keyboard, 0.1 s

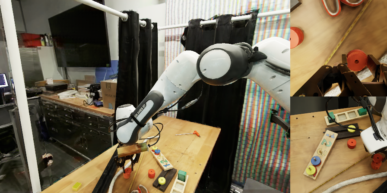R -103 543 614, 0 100 -4, -94 -1 -34, 35. Camera 597, -1 24 97, 100 3 0

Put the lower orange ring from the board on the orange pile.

> x35
